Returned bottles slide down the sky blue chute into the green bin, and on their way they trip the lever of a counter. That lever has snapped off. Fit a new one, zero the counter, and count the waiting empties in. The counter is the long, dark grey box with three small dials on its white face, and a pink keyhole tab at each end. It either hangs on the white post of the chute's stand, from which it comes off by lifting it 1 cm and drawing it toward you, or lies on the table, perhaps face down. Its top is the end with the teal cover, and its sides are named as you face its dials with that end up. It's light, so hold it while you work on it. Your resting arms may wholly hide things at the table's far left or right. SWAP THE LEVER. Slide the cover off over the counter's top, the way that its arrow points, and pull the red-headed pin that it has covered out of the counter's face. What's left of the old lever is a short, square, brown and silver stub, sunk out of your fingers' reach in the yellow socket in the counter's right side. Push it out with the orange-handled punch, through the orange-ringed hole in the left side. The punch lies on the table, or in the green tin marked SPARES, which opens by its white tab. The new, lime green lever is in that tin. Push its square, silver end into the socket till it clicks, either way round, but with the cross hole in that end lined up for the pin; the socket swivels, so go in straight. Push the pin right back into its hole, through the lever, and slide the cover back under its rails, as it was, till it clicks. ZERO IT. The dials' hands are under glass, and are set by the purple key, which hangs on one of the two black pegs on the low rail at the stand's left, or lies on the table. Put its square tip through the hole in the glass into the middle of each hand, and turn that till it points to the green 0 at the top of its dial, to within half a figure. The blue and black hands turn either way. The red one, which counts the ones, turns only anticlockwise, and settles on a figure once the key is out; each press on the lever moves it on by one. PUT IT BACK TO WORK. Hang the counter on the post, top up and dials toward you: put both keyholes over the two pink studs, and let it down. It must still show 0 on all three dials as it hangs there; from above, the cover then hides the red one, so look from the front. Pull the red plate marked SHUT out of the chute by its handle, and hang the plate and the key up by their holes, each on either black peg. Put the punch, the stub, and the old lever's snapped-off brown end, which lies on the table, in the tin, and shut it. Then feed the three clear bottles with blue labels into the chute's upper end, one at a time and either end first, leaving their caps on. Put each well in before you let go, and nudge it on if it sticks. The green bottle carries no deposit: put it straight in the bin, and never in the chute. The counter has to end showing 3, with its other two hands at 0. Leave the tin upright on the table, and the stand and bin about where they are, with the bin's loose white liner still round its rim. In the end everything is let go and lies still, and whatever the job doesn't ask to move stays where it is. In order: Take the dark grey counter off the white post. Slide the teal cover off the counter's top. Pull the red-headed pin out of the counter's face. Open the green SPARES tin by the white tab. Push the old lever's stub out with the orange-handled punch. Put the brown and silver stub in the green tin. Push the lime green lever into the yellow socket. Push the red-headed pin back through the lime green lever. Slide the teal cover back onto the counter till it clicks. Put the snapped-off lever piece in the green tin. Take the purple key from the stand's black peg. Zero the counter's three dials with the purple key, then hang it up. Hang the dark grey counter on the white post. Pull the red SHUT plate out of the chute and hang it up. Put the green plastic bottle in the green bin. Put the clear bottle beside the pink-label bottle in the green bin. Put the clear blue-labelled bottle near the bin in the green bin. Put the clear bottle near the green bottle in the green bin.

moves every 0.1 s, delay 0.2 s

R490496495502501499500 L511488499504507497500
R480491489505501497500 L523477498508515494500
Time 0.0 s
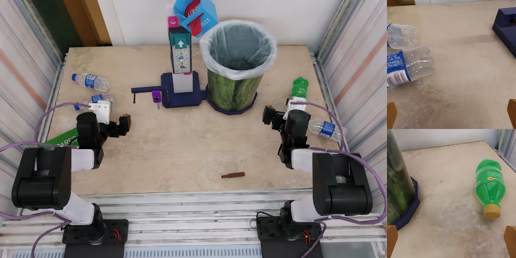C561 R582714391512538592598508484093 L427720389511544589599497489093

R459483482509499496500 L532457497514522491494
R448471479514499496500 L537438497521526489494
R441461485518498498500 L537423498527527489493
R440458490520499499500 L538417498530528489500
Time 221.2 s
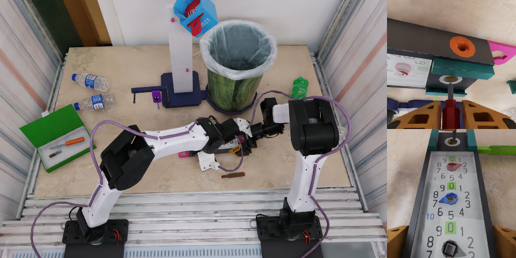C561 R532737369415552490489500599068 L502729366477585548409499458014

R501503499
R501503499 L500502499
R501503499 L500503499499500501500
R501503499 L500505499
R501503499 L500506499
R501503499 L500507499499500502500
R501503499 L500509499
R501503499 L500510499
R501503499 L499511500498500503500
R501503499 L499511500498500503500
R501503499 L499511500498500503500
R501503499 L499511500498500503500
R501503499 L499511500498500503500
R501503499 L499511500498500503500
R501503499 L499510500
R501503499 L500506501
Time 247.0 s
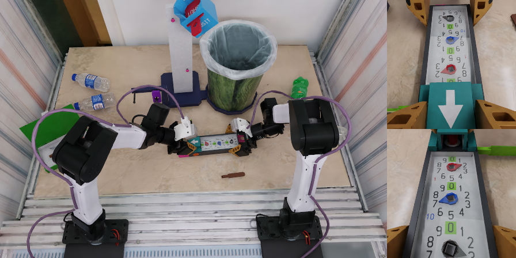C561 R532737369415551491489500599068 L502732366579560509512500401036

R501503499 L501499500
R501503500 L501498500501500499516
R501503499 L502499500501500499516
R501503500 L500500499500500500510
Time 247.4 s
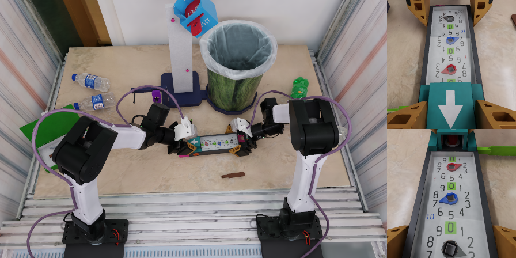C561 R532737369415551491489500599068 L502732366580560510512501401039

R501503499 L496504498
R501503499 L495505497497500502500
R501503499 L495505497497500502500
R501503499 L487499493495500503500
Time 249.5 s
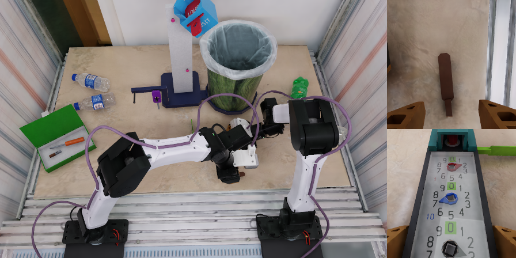C561 R532737369415551491489500599068 L535730337536593500509496401042

R501503499 L497498504502498504500
R501503499 L498497504502498504500
R501503499 L497498503502499504500
R501503499 L497498503502499504500
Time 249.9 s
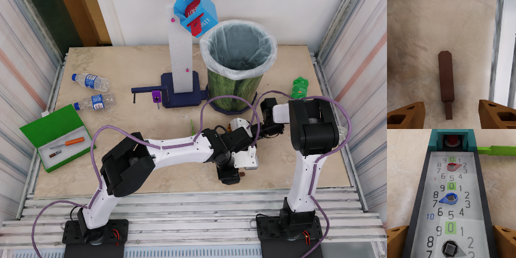C561 R532737369415551491489500599068 L534732337533594501511497401042

R501503499 L497498502501499503500
R501503499 L497500500
R501503499 L498501499
R501503499
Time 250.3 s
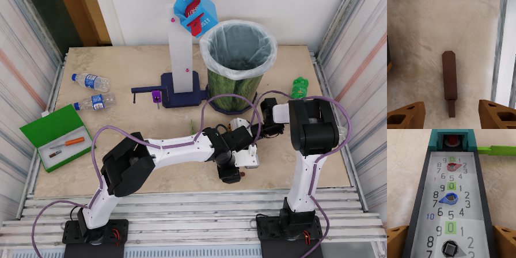C561 R532737369415551491489500599068 L534731338532595502512498401042

R501503499
R501503499
R501503499 L501499501
R501503499
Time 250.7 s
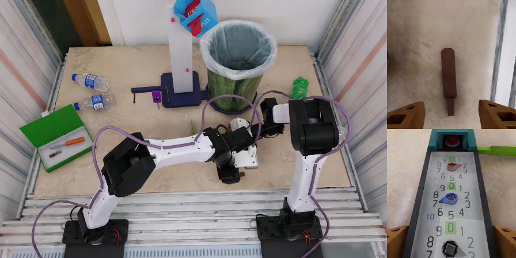C561 R532737369415551491489500599068 L534732338530595502513498401042

R501503499 L502505501
R501503499 L502510501500499501500
R501503499 L503516502
R501503499 L504518502500498501500
R501503499 L505512502
R501503499 L507508503
R501503499 L509506503502499497500
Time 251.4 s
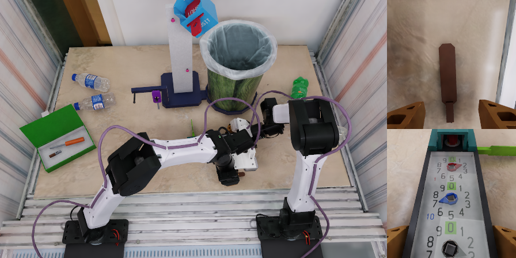C561 R532737369415551491489500599068 L533737337526596500514497401042

R501503499 L509507504502500497500
R501503499 L509507504502500497500
R501503499 L509506504502500496500
R501503499 L510506504502500496500
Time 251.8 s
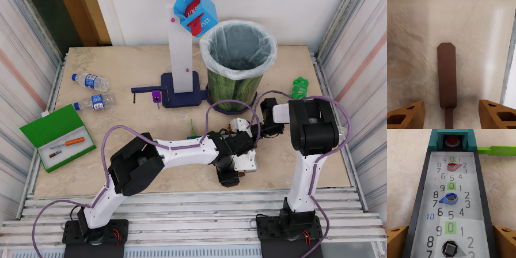C561 R532737369415551491489500599068 L533739337525597500515497401042

R501503499 L510507504502500496500
R501503499 L509507503502500496500
R501503499 L508505503502500497500
R501503499 L507503503502500497500
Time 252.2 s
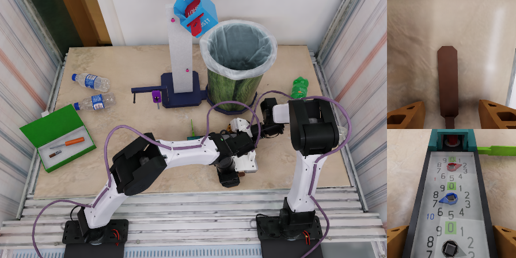C561 R532737369415551491489500599068 L534741338526597501515497401042

R501503499 L506503502501500497500
R501503499 L506503502501500497500
R501503499 L506503502501500497500
R501503499 L504503502
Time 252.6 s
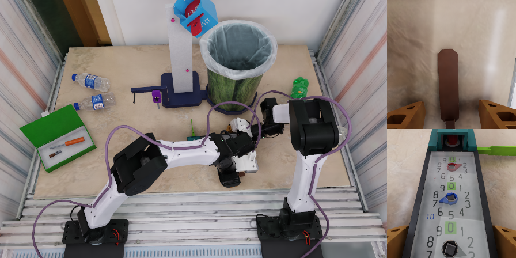C561 R532737369415551491489500599068 L534741338526596501515497401042

R501503499 L502503501
R501503499 L500503500
R501503499 L498503499
R501503499 L497503498
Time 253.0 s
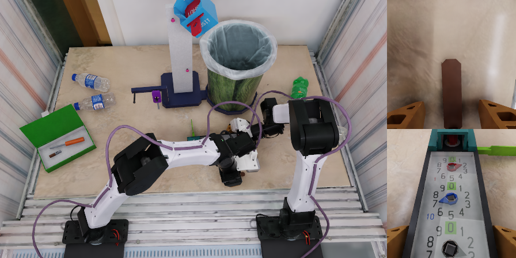C561 R532737369415551491489500599068 L536741339529596503515498401042

R501503499 L496503498
R501503499 L496503498
R501503499 L496503498
R501503499 L496503498
R501503499 L496503498
R501503499 L496503498499500502495
R501503499 L496503498499500501495
R501503499 L495503498499500502492
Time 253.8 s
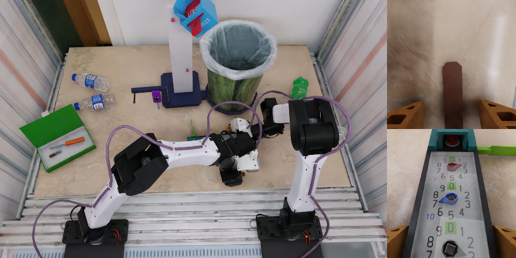C561 R532737369415551491489500599068 L537741339530595503515499401041

R501503499 L496503497498500501492
R501503499 L496503496498501501492
R501503499 L495503496498501502492
R501503499 L495503496498500502492
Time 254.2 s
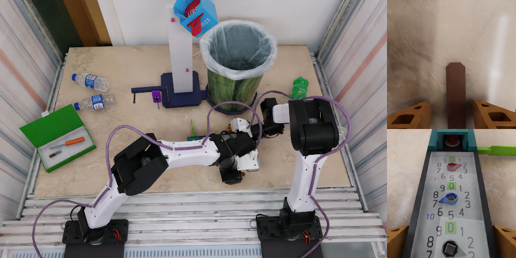C561 R532737369415551491489500599068 L537742340530595505515500401031

R501503499 L495502496498500502492
R501503499 L495502496498500502492
R501503499 L495502496498501502492
R501503499 L495503496498500502492
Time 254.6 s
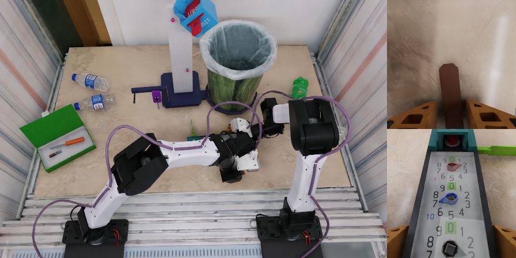C561 R532737369415551491489500599068 L537742340530595504515500401020

R501503499 L496502496498500502493
R501503499 L496502497498500502495
R501503499 L497502497498500502495
R501503499 L497502497498500502506
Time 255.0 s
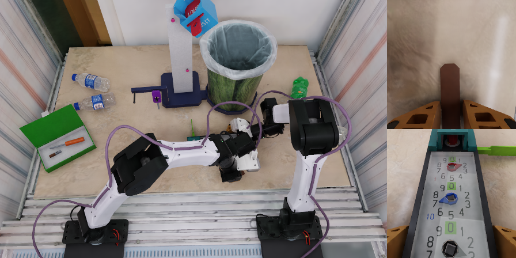C561 R532737369415551491489500599068 L537742339530595504515500401015

R501503499 L497502497
R501503499 L497502497
R501503499 L497502497
R501503499 L497502497
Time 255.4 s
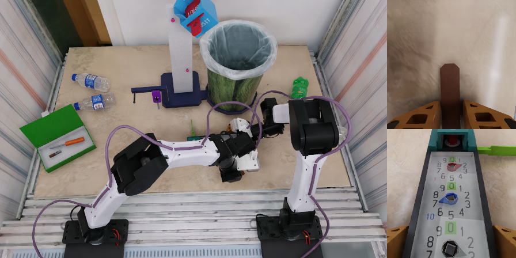C561 R532737369415551491489500599068 L537742339530595504515500401015

R501503499 L497502498
R501503499 L497502498
R501503499 L497502498
R501503499 L497502498
R501503499 L497502498
R501503499 L498502499
R501503499 L498502499
R501503499 L498501500
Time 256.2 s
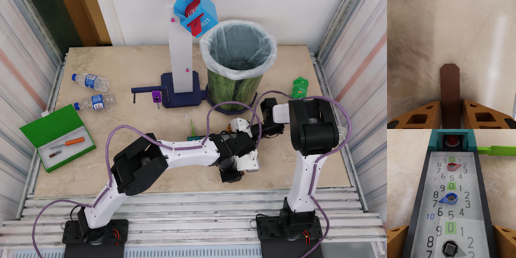C561 R532737369415551491489500599068 L537742339530595503515499401015

R501503499 L498501500
R501503499 L499501500
R501503499 L499502500
R501503499
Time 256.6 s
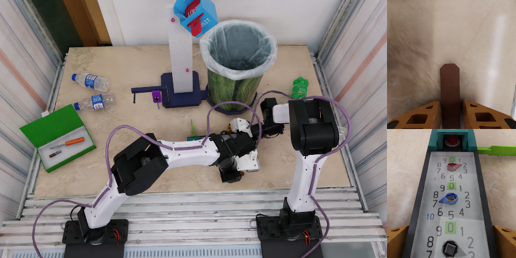C561 R532737369415551491489500599068 L536741339529596503515498401015

R501503499
R501503499
R501503499
R501503499 L498490500
R501503499 L498479500
R501503499 L490473498501499500500
R501503499 L486468497503497499500
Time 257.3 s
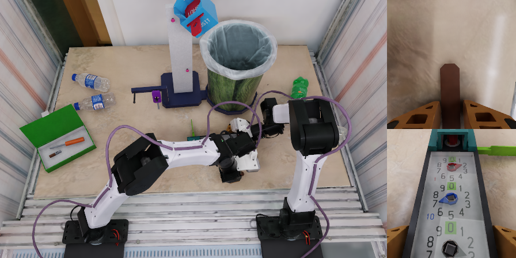C561 R532737369415551491489500599068 L536741338528596502515498401015

R501503499 L463461493505493498500
R501503499 L444454489507489497500
R501503499 L434449498510485495500
R501503499 L440445514514483490500
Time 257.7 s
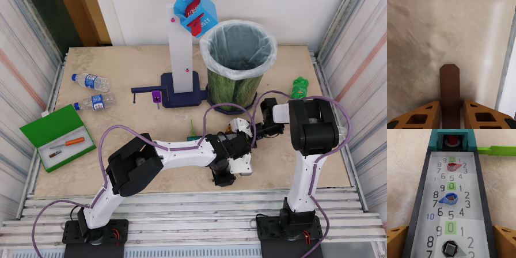C561 R532737369415551491489500599068 L525741333520598498517494402016

R501495499 L446448530517481486500
R501486499 L444454540518480486500
R497478500499501499490 L444460546519480487500
R492471500499502499490 L444464547519481487500
